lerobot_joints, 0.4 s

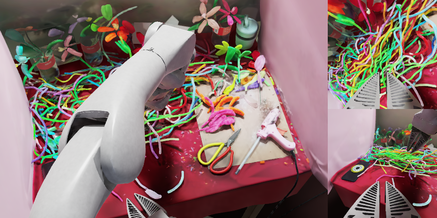R joints -99 -18 -47 -145 2 -48 -27, 371 95 77, 80 38 -46, 43 -90 0, 14. L joints -37 -16 148 -40 -158 62 26, 635 51 95, 30 23 -92, -46 -81 -35, 16. Camera 43 75 1053, 51 -8 -86, -16 -99 0
{"right_j1.pos": -99.1, "right_j2.pos": -17.6, "right_j3.pos": -46.8, "right_j4.pos": -145.4, "right_j5.pos": 2.1, "right_j6.pos": -47.8, "right_j7.pos": -26.8, "right_grip.pos": 12, "left_j1.pos": -37.1, "left_j2.pos": -16.2, "left_j3.pos": 148.2, "left_j4.pos": -40.3, "left_j5.pos": -157.5, "left_j6.pos": 61.7, "left_j7.pos": 25.8, "left_grip.pos": 13}

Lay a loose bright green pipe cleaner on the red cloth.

{"right_j1.pos": -99.1, "right_j2.pos": -17.6, "right_j3.pos": -46.7, "right_j4.pos": -145.5, "right_j5.pos": 2.1, "right_j6.pos": -47.8, "right_j7.pos": -26.8, "right_grip.pos": 12, "left_j1.pos": -35.8, "left_j2.pos": -16.2, "left_j3.pos": 148.3, "left_j4.pos": -39.4, "left_j5.pos": -156.4, "left_j6.pos": 61.5, "left_j7.pos": 25.1, "left_grip.pos": 13}
